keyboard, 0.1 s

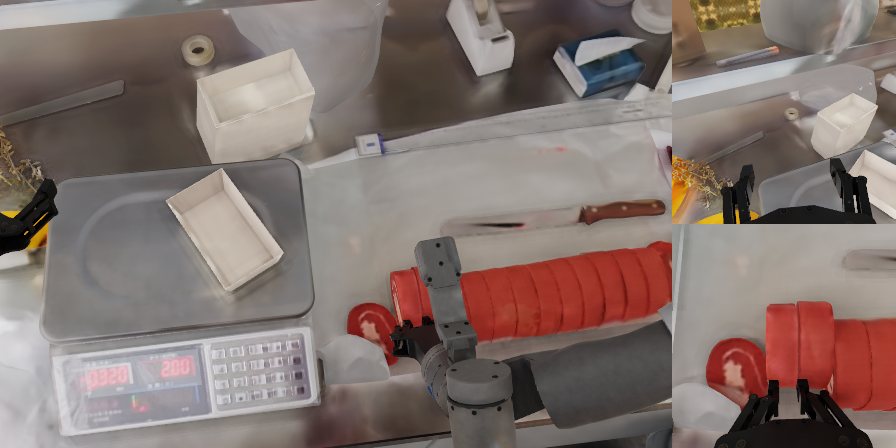R 104 817 247, -11 82 56, 98 1 18, 17. L -323 567 313, 15 27 95, 99 0 -16, 72. Camera 868, 0 90 43, 100 0 0

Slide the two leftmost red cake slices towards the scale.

R> a1 w7
